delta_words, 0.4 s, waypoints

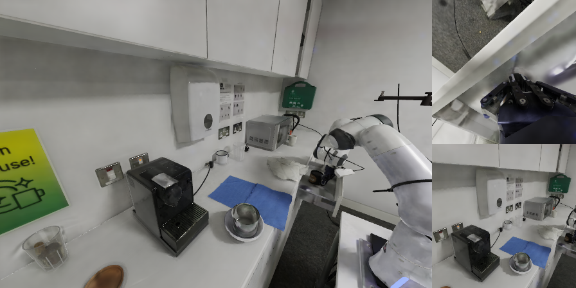R 851 697 975, -4 99 13, -96 0 -27, 18. Camera 545, 0 36 93, 100 0 0

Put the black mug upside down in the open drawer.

R tipaway 0 open 19
